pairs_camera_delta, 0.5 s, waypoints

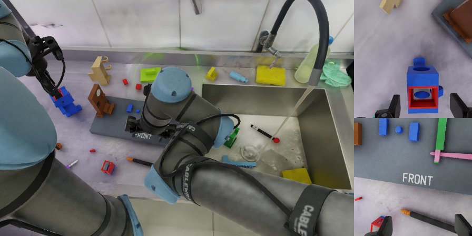R -96 58 716, -27 40 87, 96 19 21, 80. L -427 -99 784, 4 48 88, 60 69 -41, 64. Camera 1020, -4 -48 -88

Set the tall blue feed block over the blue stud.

R: position x=+58 y=+55 z=+1 rotation rx=+7.3 ry=-10.3 rz=-35.0 grip=+1 | L: position x=+0 y=+0 z=+0 grip=-1
